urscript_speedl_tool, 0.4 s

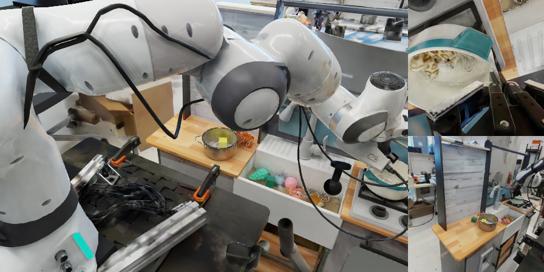R 504 594 684, 31 92 24, -59 -1 80, 6. Camera 663, 0 58 81, 100 1 0

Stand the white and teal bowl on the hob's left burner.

speedl(in_tool([0.000, 0.001, -0.002, -0.01, 0.00, 0.00]), a=5)
rq_move(175)
